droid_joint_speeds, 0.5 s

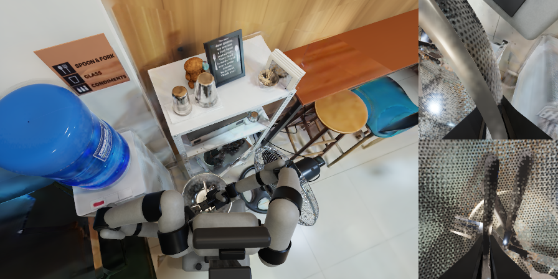R joints -48 19 -116 -93 15 19 -12, 129 38 -557, -24 41 -88, 87 49 -1, 6. L joints -20 69 -110 -115 -77 42 -16, 95 156 -545, 35 -21 -91, -53 76 -37, 12. Camera 36 56 680, 36 -2 -93, -3 -100 1

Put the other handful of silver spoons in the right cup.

[0.01, 0.06, 0.02, -0.08, -0.05, 0.05, 0.00, 1.00, 0.00, 0.00, 0.00, 0.00, 0.00, 0.00, 0.00, 1.00]
